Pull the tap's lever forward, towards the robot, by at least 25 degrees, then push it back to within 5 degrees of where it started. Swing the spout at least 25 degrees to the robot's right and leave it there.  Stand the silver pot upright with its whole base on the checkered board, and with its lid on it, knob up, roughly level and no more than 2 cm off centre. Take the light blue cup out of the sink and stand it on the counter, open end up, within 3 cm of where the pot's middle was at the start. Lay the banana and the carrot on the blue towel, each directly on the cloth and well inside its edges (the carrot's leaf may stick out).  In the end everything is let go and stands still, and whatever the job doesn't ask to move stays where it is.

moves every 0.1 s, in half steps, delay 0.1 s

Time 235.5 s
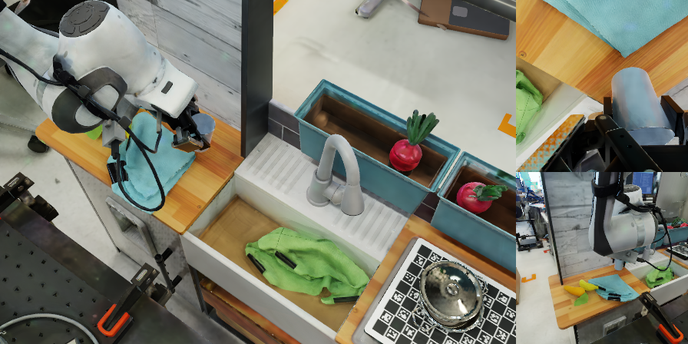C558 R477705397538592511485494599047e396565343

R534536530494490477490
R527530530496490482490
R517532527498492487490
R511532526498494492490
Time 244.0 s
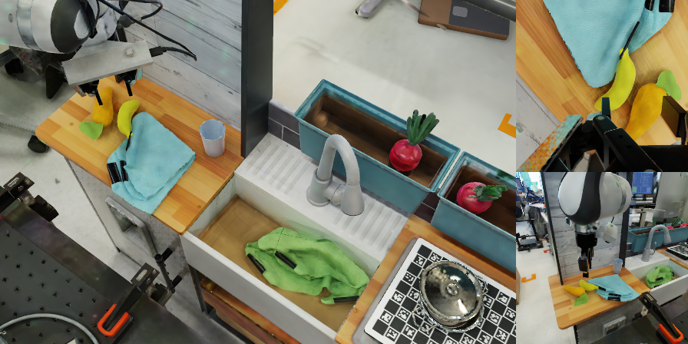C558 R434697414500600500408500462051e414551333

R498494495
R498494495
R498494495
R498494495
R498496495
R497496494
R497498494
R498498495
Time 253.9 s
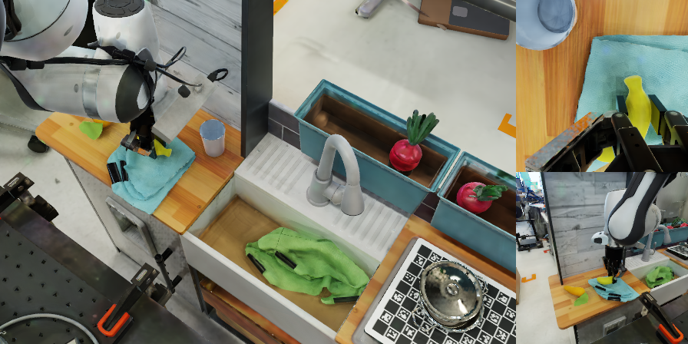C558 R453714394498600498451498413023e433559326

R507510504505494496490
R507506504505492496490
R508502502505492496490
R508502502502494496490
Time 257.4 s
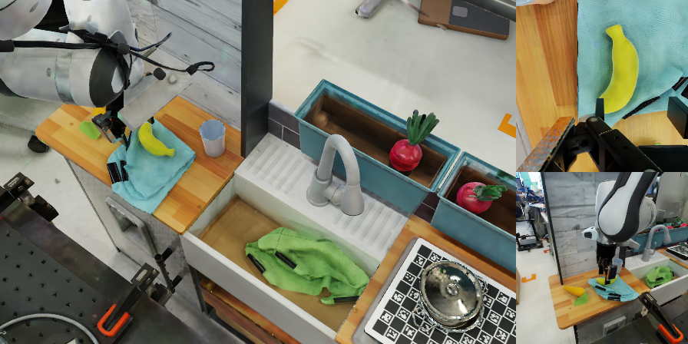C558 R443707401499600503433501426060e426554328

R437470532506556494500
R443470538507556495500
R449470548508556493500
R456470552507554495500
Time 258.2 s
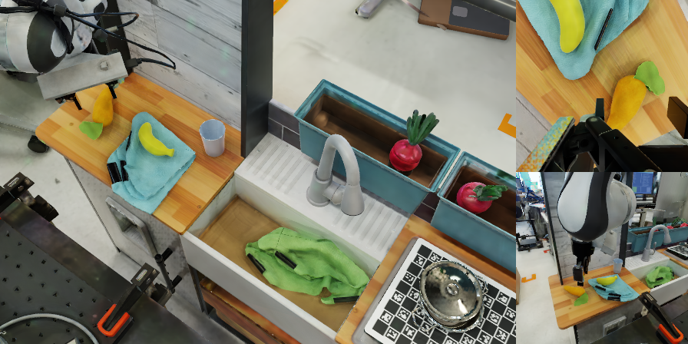C558 R425699413502600507407504463060e410550333

R491492534502528496500
R495498522500520496500
R497500519497516496500
R500502516497514496500
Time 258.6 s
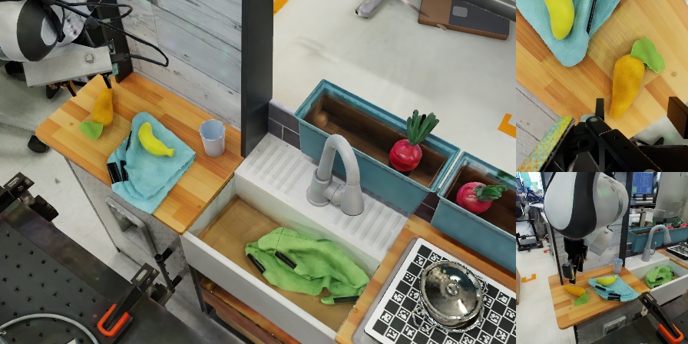C558 R422697419503600509403505476060e406550334

R500502516497514496500
R498504517497514496500
R498504517498514495500
R497506519500514496500
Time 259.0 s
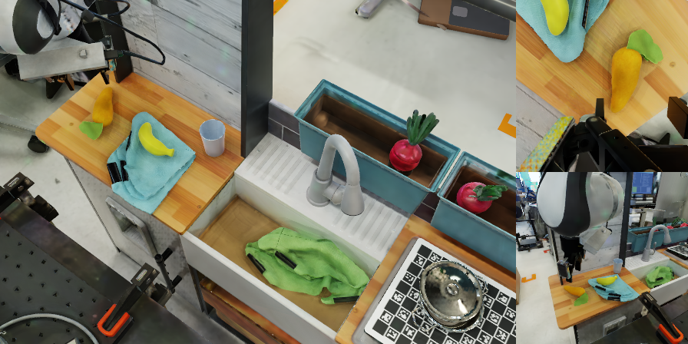C558 R421696421504599509402505482060e404550335

R500508513497512496500
R502510508497508496500
R506512506497506496500
R509514505
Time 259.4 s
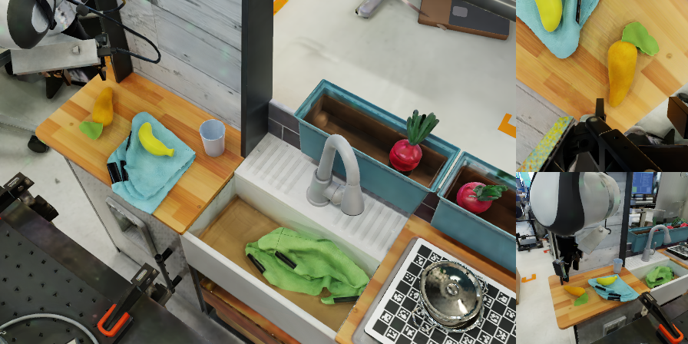C558 R420695423504599510401506486060e403550335

R508514502
R507514504
R505512503
R503510504
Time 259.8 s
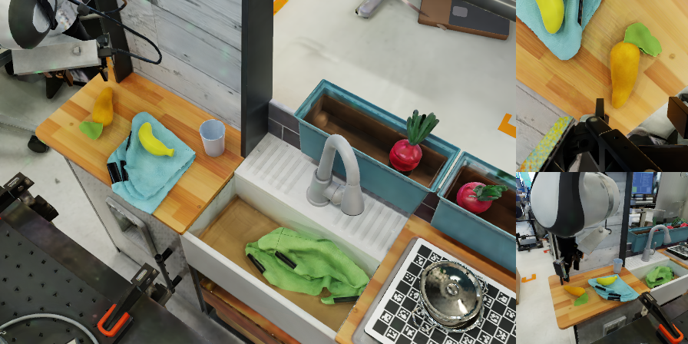C558 R421696423505599509401506487060e402550336

R501504503
hold
hold
hold
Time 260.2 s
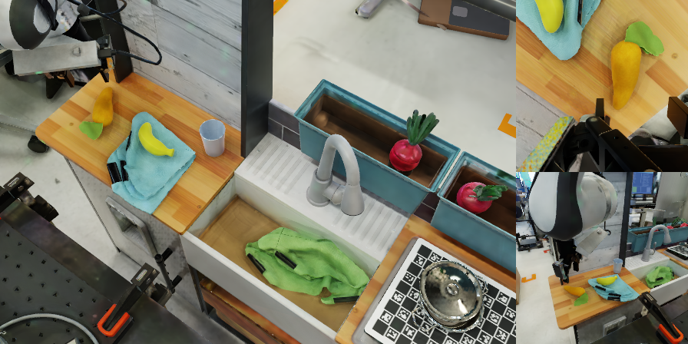C558 R421697423506599509401507488060e402552337

hold
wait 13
R504518488493500505500
R509536482485502510500
R511562483484502512500
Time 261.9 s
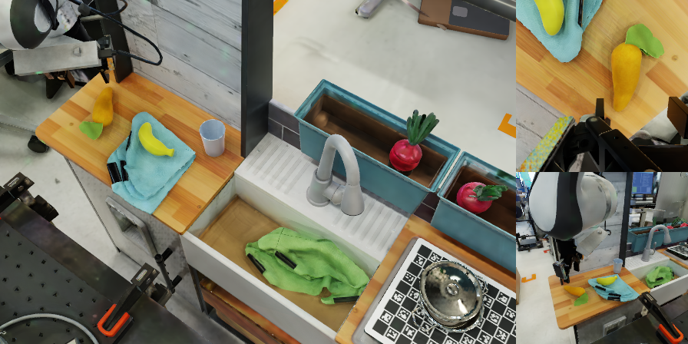C558 R421697422506600506401506488060e402552337

R511582497489502512500
R507598508495500509500
R500606516499498506500
R498598521
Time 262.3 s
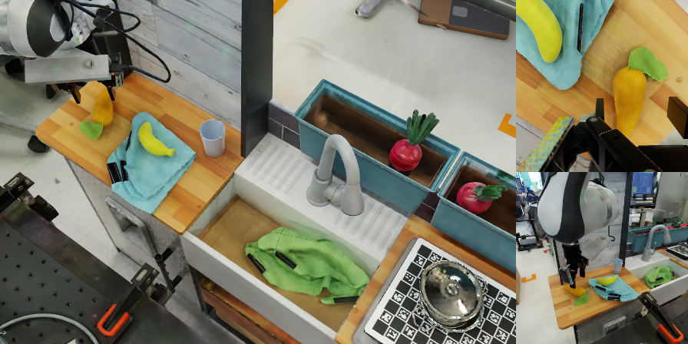C558 R423705417502600499400502491060e406557338

R497588528503496504500
R498562529505496503500
R500542530505496503500
R501528528508496502500
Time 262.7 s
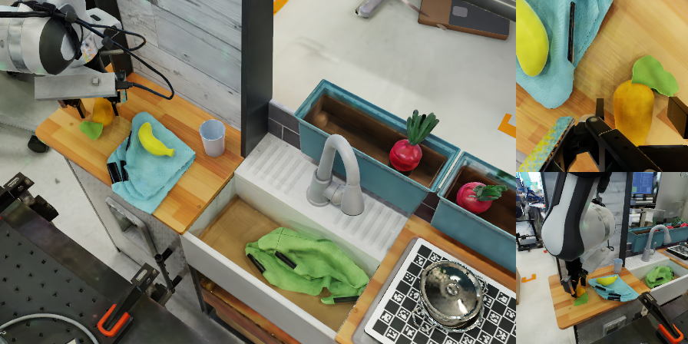C558 R423715417501600497400501491060e407565341

R500520525508496502500
R499518522506496501500
R499518522506496501500
R499518520506498501460
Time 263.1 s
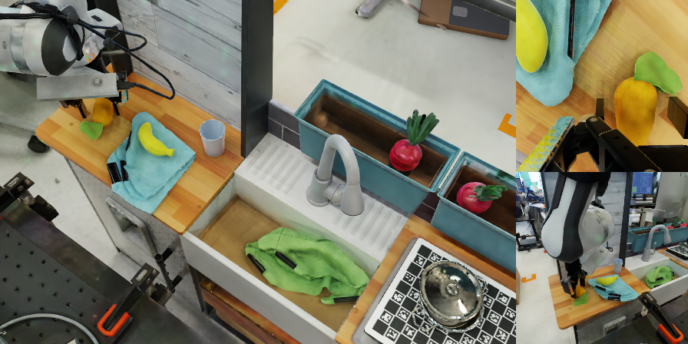C558 R423716418501600497400501490060e407566341

R500514513505500503460
R501510507504500502460
R501504503502500501460
R499498502500500500461
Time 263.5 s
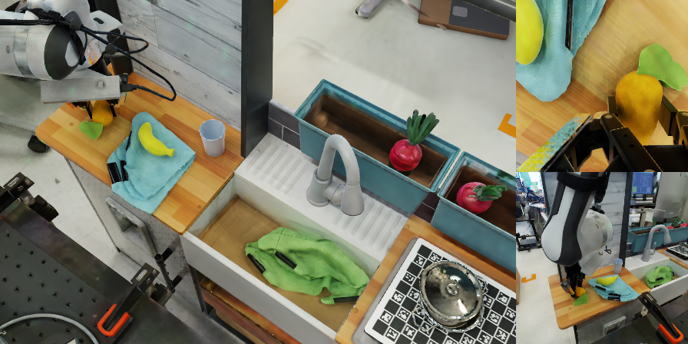C558 R423718420500600500401500489035e407569342

R498496499500500500470
R498496499500500500472
R499496497500500500472
R499496497500500500472
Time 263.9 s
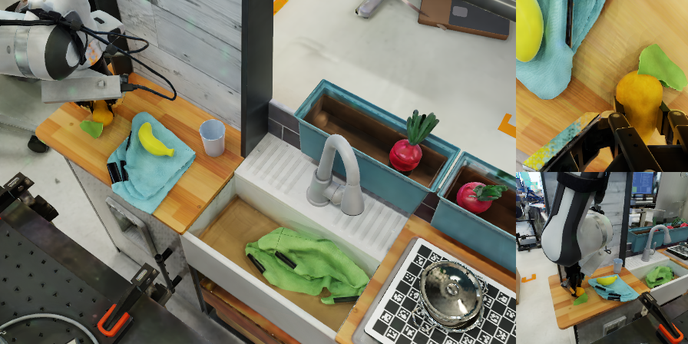C558 R423718421500600500401500489028e407569342

R499496497
R500496496
R500496496
R500496496
R500470496
R500442496
R498416495
R499398490
R496418482
R495446475493500501490
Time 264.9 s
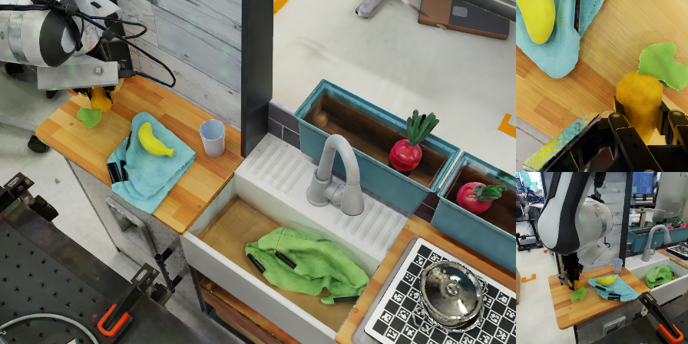C558 R423709424501600504401501489028e407564340

R495474472490500501490
R495490472490500501490
R494496477493500501490
R497496480493500501490
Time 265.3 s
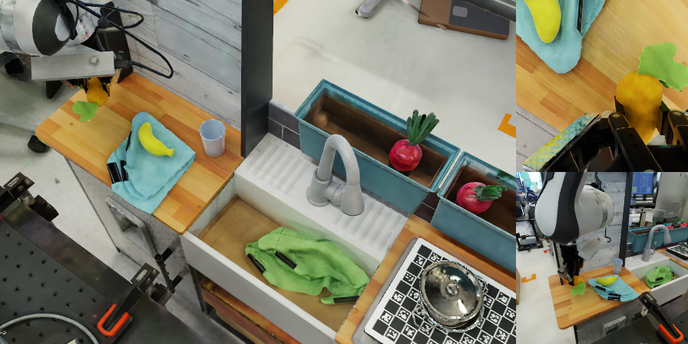C558 R423705423500600503401501489028e407559339

R497494485
R499492493
R499492497
R500494500
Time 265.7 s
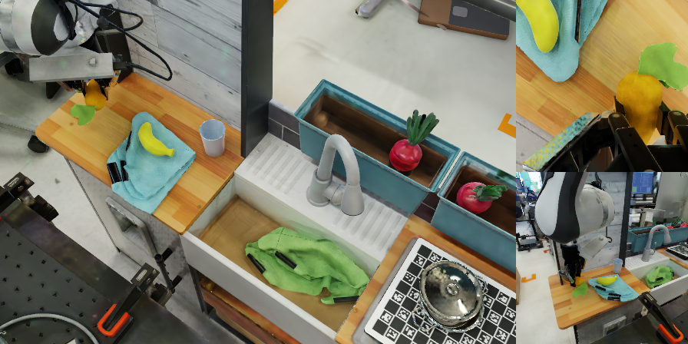C558 R423704420500600500401500489028e407558338

hold
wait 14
R517498477500492500490
R533492452500484500490
R532490454502484501490
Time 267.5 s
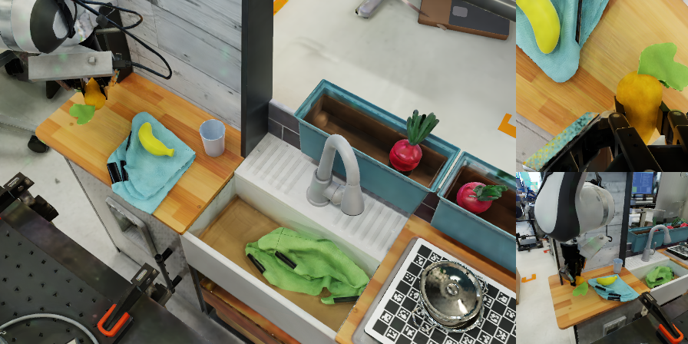C558 R423704419500600499401500488028e407557338

R539482439502480501490
R541476431504476502490
R544472419504472500490
R531474435504478500490
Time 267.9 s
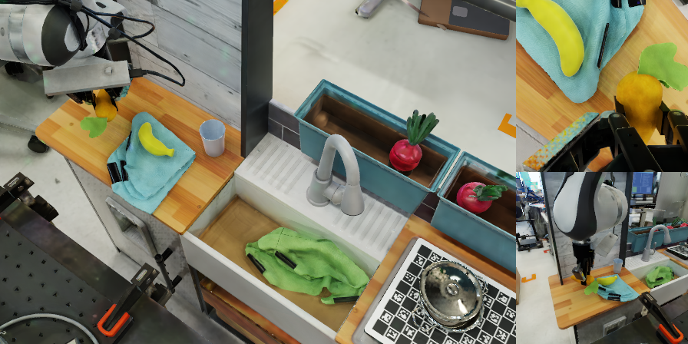C558 R430704411500600498402500480028e411554335

R532478431504478502490
R533482427504476502490
R539486419504472502490
R531488437504478500490
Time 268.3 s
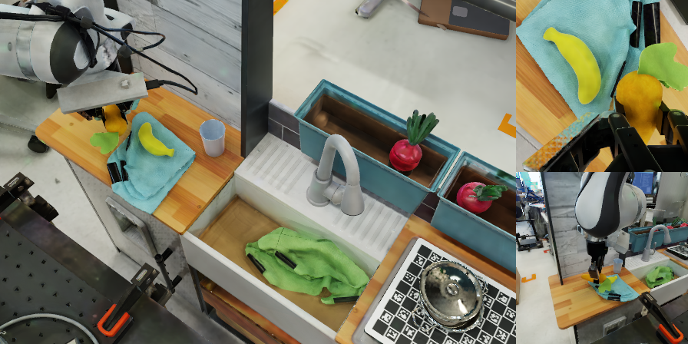C558 R436703402500600498405500470028e415550331

R533492434504478500490
R534496432504476500490
R536500429504476500490
R532512436505478503490
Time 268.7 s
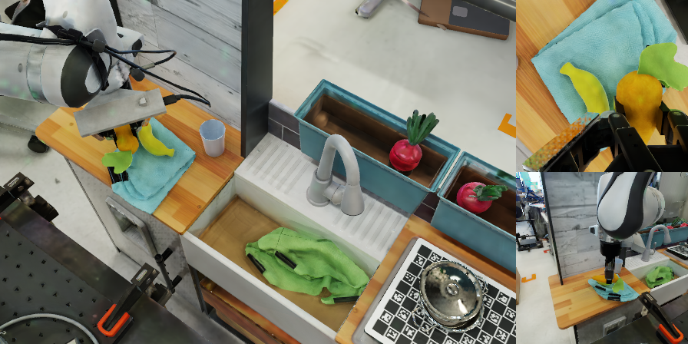C558 R442704392501600498408500461028e420547327

R527520446505482503490
R515516467506486501490
R506524485506490501490
R498530499504492500490
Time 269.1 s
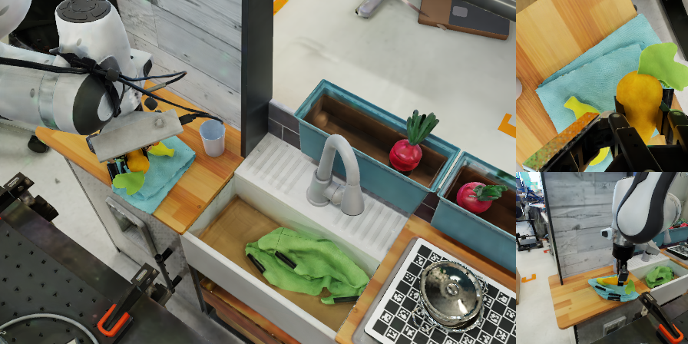C558 R446706383500600498411499455028e424547325

R498536504504494500490
R502530505504494500490
R506528510505496498490
R509526514505496498490
